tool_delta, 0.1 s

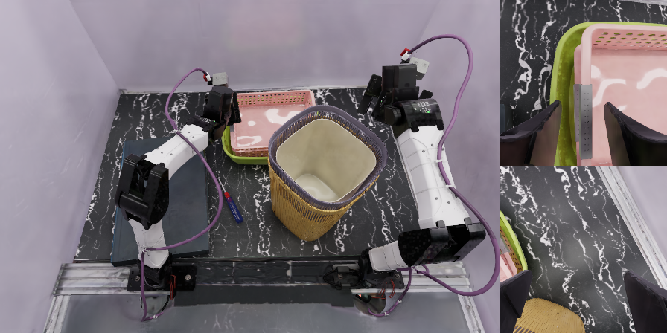R 354 636 546, 36 59 72, 89 0 -45, 92. L -88 783 679, 6 49 87, 99 -16 2, 44. Camera 951, -2 86 51, 100 2 0

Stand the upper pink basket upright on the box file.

R500500500 L479502515500502500501
